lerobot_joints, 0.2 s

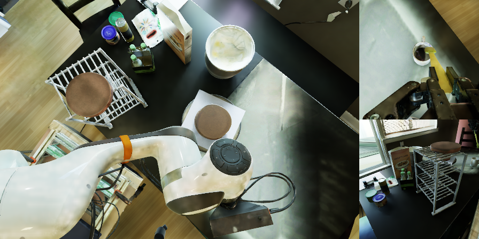R joints -30 18 -23 -100 -27 118 -85, 326 -578 376, -35 -37 -86, -73 69 0, 20. Camera 430 -375 968, 7 9 -99, 54 -84 -4
{"j1.pos": -30.0, "j2.pos": 18.0, "j3.pos": -23.4, "j4.pos": -99.6, "j5.pos": -26.7, "j6.pos": 118.4, "j7.pos": -85.2, "grip.pos": 23}

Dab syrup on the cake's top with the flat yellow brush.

{"j1.pos": -32.1, "j2.pos": 21.4, "j3.pos": -23.8, "j4.pos": -99.6, "j5.pos": -26.8, "j6.pos": 123.3, "j7.pos": -86.3, "grip.pos": 0}
